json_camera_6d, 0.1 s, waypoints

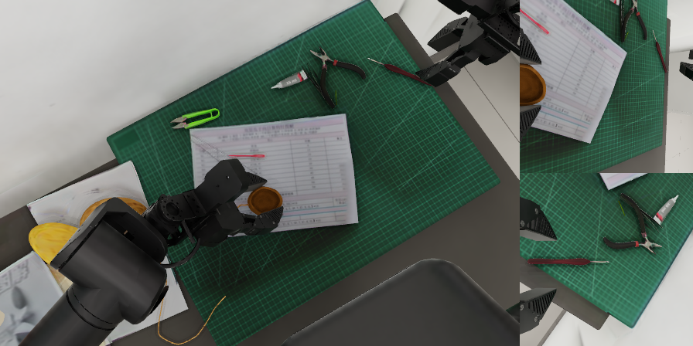R 308 -204 907, -31 9 95, 41 -89 22, 60. L 12 44 862, 57 -13 81, 51 83 -22, 50. Camera 909, 0 -24 -97
{"right": {"position": [0.308, -0.204, 0.907], "rotation": [-0.857, -0.457, -0.238, 0.411, -0.885, 0.219], "gripper": 0.060}, "left": {"position": [0.012, 0.044, 0.862], "rotation": [0.650, -0.538, -0.537, 0.505, 0.834, -0.223], "gripper": 0.050}}

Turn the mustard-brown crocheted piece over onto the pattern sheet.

{"right": {"position": [0.308, -0.204, 0.906], "rotation": [-0.859, -0.455, -0.234, 0.410, -0.886, 0.216], "gripper": 0.060}, "left": {"position": [0.013, 0.049, 0.864], "rotation": [0.669, -0.517, -0.534, 0.487, 0.847, -0.211], "gripper": 0.007}}
